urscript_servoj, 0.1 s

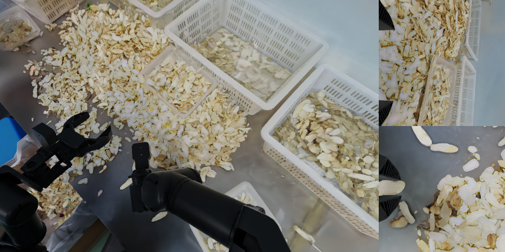R joints 61 -157 -57 -116 -161 28 -48, 349 -11 72, 14 9 -99, 54 -84 0, 22. L joints 3 7 10 -157 16 77 -3, 471 227 186, 95 -14 -29, -14 -99 2, 94. Camera 312 -155 815, 36 15 -92, 38 -93 0
servoj([1.0617, -2.7464, -0.9913, -2.0316, -2.8121, 0.4815, -0.8315]) # right
rq_move(196) # right
servoj([0.0466, 0.1257, 0.1699, -2.7422, 0.2723, 1.3429, -0.0581]) # left
rq_move(0) # left

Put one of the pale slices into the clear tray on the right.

servoj([1.0603, -2.7474, -0.9950, -2.0360, -2.8103, 0.4836, -0.8310]) # right
rq_move(203) # right
